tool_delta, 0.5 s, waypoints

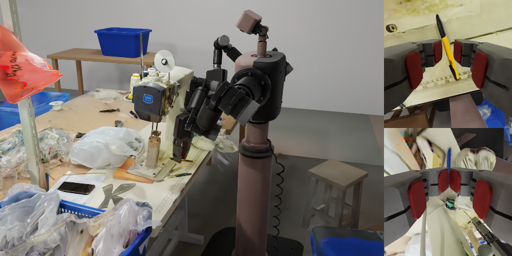R 129 738 2254, -7 93 -37, 60 -26 -75, 12. L -61 837 1832, -16 98 14, 55 -3 83, 27. Camera 847, 0 34 94, 100 0 0

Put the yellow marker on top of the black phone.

R500500500500500500499 L500498500500500501499
